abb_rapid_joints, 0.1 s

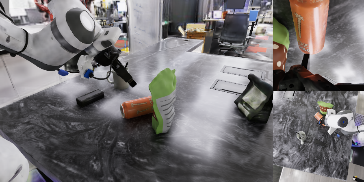R joints 12 -30 -1 -154 -39 147 66, 476 44 131, 51 -24 -83, 45 89 2, 89. Camera 37 -379 409, 66 59 -47, 65 -76 -3
MoveAbsJ [12.0,-29.5,-1.2,-153.5,-38.9,146.6,65.8], vmax, fine, tool0;
g_MoveTo 89.2;

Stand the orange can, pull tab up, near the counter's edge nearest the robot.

MoveAbsJ [13.3,-31.7,-5.2,-153.9,-34.4,142.5,59.6], vmax, fine, tool0;
